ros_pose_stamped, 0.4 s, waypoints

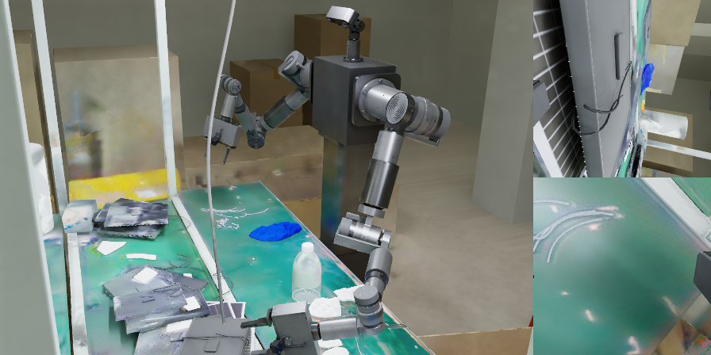R 378 -422 220, 29 0 -96, 60 -78 18, 80. L 577 612 88, 85 -47 -25, 25 -6 97, 80. Camera 951 1735 944, -32 -88 -34, -94 35 0
right_pose: {position: {x: 0.3780, y: -0.4225, z: 0.2200}, orientation: {x: 0.932, y: 0.332, z: 0.139, w: 0.049}}
right_gripper: {position: 0.0798}
left_pose: {position: {x: 0.5771, y: 0.6115, z: 0.0883}, orientation: {x: 0.667, y: 0.422, z: 0.292, w: 0.540}}
left_gripper: {position: 0.0800}

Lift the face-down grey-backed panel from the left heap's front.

right_pose: {position: {x: 0.3780, y: -0.4226, z: 0.2199}, orientation: {x: 0.932, y: 0.332, z: 0.139, w: 0.049}}
left_pose: {position: {x: 0.6151, y: 0.5953, z: 0.0889}, orientation: {x: 0.661, y: 0.425, z: 0.295, w: 0.543}}
